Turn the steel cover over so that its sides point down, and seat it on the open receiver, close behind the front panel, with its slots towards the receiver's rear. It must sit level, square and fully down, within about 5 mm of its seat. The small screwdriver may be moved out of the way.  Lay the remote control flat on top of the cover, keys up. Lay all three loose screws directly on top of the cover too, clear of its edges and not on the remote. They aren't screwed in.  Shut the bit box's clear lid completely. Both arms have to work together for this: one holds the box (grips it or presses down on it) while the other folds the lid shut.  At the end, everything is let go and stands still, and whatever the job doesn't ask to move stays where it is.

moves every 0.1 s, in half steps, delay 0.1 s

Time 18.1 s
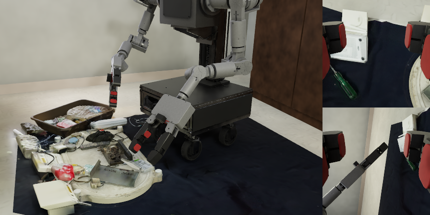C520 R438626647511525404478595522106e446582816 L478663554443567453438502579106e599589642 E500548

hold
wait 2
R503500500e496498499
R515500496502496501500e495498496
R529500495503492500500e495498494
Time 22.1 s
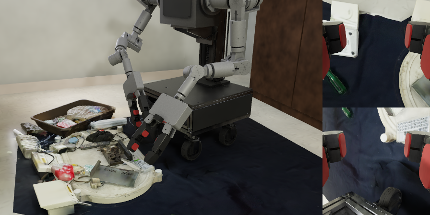C520 R472674666527576440457565563106e438575799 L474667562443572460440496580106e597589641 E500548

R504510495 L489510522507502500500
R502508497498498499500 L490510520
R501508496 L490508520506502499500
R502510494 L489508522508502499500
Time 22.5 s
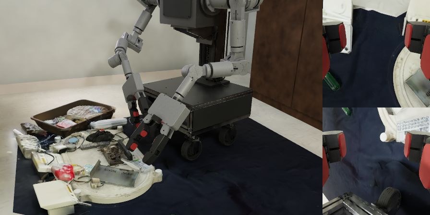C520 R472676665528575440457565562106e439576797 L472669566442573465441492580106e596588639 E500548

R504510495501498498500 L487510523508502499500
R502510497 L490512523507502500500
R504510498 L490508520506502499500
R504508495500498500500 L490508520506502499500
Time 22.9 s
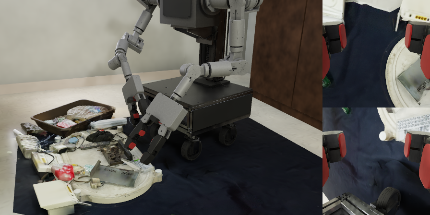C520 R473679664529575441456565562106e440576795 L470671571442576469442488580106e594588638 E500548

R502510494 L489508522507500500500
R502510494 L487510523507500500500
R502510497500498500500 L487510523507502500500
R501508496 L490508520506502499500
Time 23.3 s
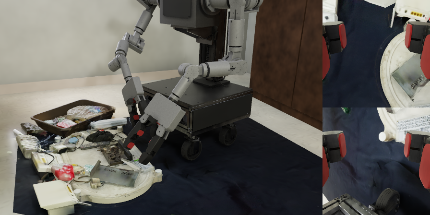C520 R473681663530575441455565561106e442576793 L468673576442577474442484580106e592588637 E500548

R502508494 L490510520506502499500
R504510495501498498500 L489510522508502499500
R504510495 L487510523508502499500
R504510495 L487508523507502500500
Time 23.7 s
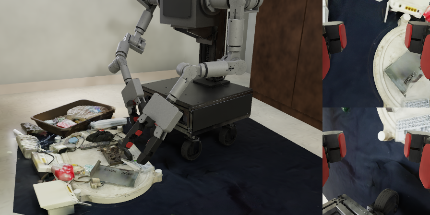C520 R474683662531576442455565561106e444576790 L465675580442579479443480580106e590587636 E500548

R501508496500498500500 L491508518
R502508497 L490508520506502499500
R502510494 L489510522508502499500
R502510494501498498500 L486510522507502500500
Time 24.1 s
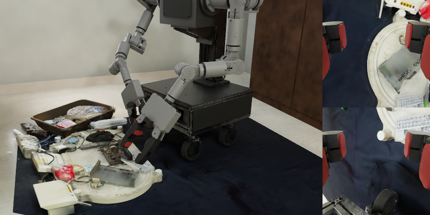C520 R474685661532576443454565561106e445576788 L463677585442580483444476579106e588587635 E500548

R504510495 L487510523507502500500
R504508495 L490508520506502499500
R501508496498498499500 L490508520506502499500
R501508496 L489510522507502500500
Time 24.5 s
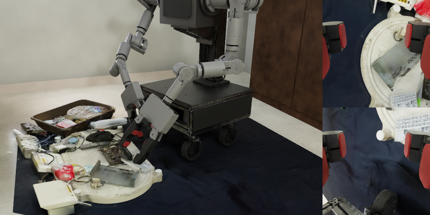C520 R474687660533575443454565560106e447576785 L461680589442581488445473579106e586586633 E500548

R504510495 L487510523507502500500
R505510494500498500500 L487508523508502499500
R504508495 L490506520506502499500
R502508494 L488506519506502499500
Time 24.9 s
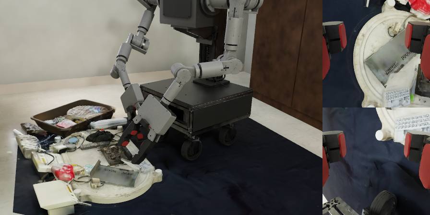C520 R474689659534575443453566559106e450575781 L459681593442581493446469578106e583585632 E500548

R502510497501498498500 L489510522507502500500
R504508495 L487510523507502500500
R503508492 L487510523507500500500
R502508494500498500500 L488508519506500499500
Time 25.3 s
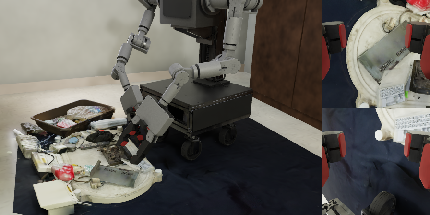C520 R475692659535575444453565559106e452574777 L457684598443582498447465577106e581585631 E500548

R501508496 L490508520506502499500
R502508494 L489508522507502500500
R505510494500498497500 L487508523508502499500
R505510494e526464439 L487510523508502499500
